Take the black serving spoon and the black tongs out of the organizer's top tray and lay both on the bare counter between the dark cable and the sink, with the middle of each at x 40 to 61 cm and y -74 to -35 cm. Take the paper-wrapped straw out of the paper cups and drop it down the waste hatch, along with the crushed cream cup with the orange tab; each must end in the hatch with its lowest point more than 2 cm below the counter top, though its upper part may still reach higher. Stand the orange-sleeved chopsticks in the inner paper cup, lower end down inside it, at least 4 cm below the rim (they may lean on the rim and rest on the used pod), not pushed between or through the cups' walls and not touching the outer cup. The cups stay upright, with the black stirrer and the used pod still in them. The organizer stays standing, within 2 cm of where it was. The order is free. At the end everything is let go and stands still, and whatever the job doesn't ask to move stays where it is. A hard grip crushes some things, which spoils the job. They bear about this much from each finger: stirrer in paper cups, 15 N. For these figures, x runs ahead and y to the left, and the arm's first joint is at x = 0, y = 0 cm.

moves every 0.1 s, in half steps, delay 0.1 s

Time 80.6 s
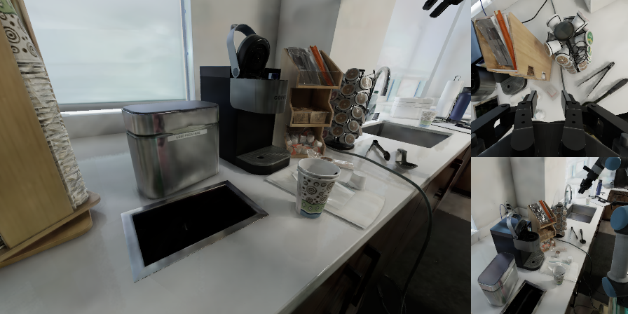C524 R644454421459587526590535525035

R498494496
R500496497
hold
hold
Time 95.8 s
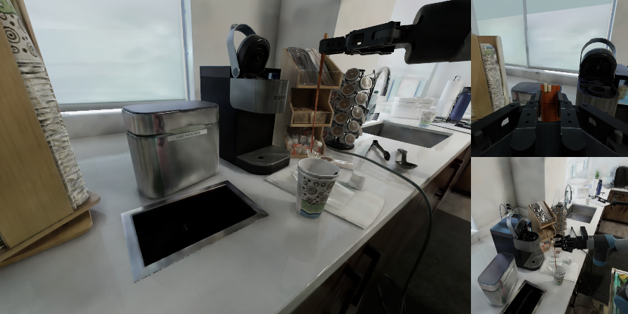C524 R540490347415509552552500585019

hold
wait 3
R499512502
R499524502
R497536503
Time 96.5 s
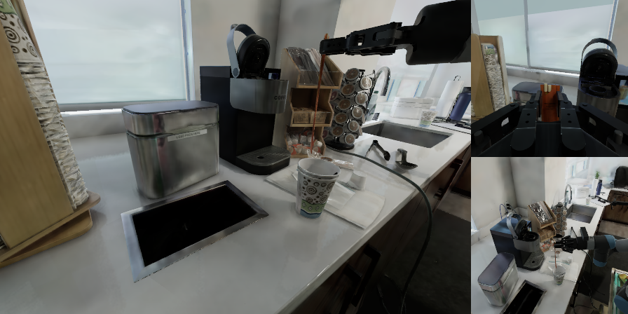C524 R540490347415509551552499586019

R496544505
R496550505
R496552505
R496550505
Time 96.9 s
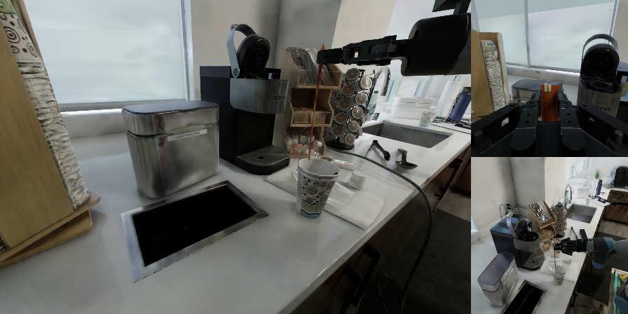C524 R540495347415509551552499586019

R496550505
R496550505
R496552505
R496554505
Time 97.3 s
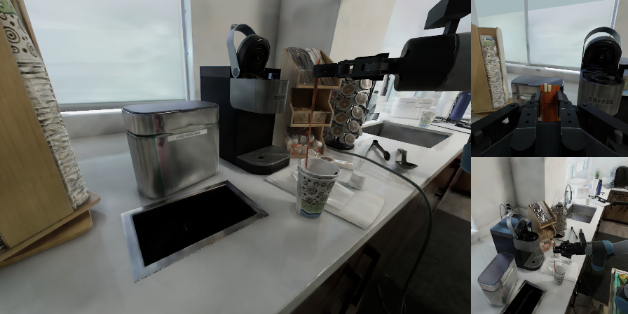C524 R539501347415509551551499586019

R498554506
R498552506
R498548506
R497538503
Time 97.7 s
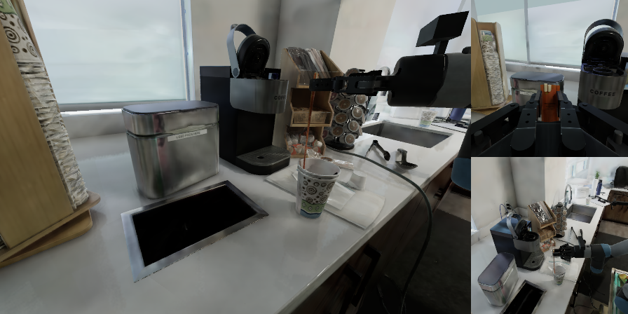C524 R539506347415509551551499586019

R497536503
R500534503
R500534503
R502532501
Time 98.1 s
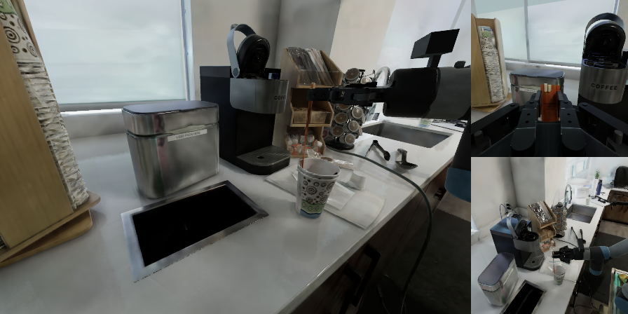C524 R539510348415509551551499586019

R502530501
R502528501
R503526503
R502524504
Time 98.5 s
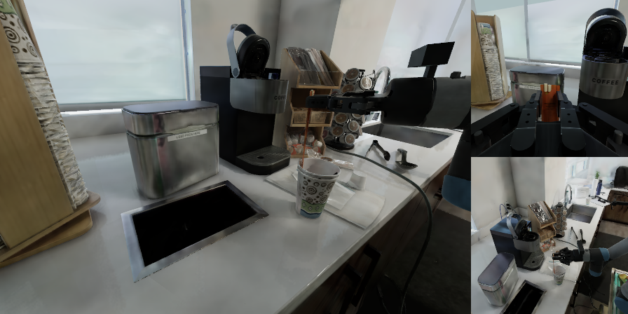C524 R539514347415509551551499586019

R502522504
R502520504
R502518504
R502516504
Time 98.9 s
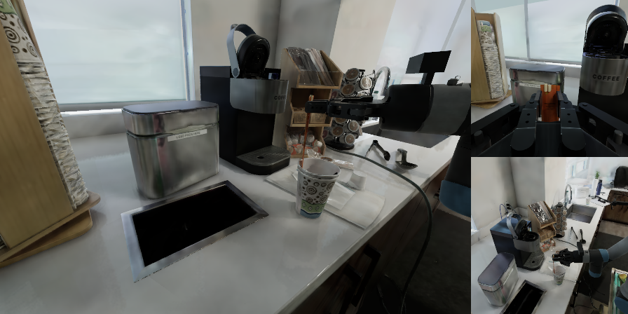C524 R539516347415509551551499586019

R502516504
R502514504
R502514504
R503512503
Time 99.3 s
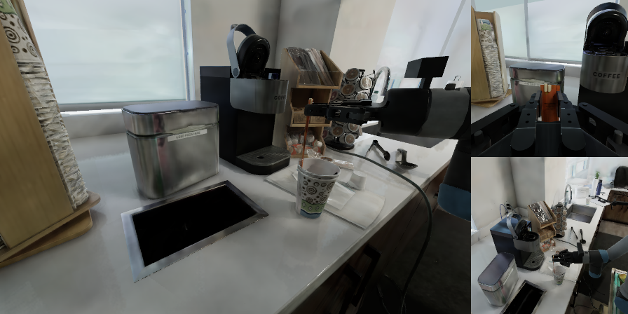C524 R539518347415509551551499586019

R503512503
R503512503
R502512504
R502512504
